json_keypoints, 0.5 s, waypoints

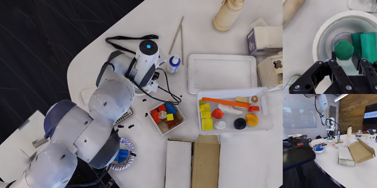R 630 166 62, -10 -4 -99, -55 83 2, 39. Camera 404 -88 1428, 12 14 -98, 76 -64 0
{"arm": {"points": [642.5, 171.2, 181.2, 646.2, 141.5, 61.3, 613.7, 190.5, 62.6]}}

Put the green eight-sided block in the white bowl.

{"arm": {"points": [646.6, 173.5, 172.5, 641.0, 157.7, 53.3, 630.3, 174.5, 53.2]}}
